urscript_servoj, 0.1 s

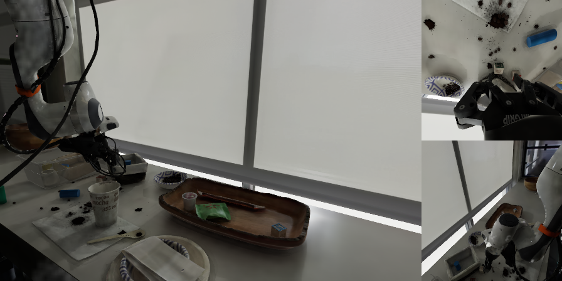R joints 33 24 -5 -131 -22 176 30, 523 308 93, 32 12 -94, -35 94 0, 60. Camera -5 -461 419, 84 49 -23, 51 -86 3
servoj([0.5722, 0.4270, -0.0797, -2.2884, -0.3861, 3.0651, 0.5198])
rq_move(81)

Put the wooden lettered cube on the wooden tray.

servoj([0.6009, 0.5045, -0.1166, -2.2551, -0.3914, 3.1177, 0.5492])
rq_move(82)
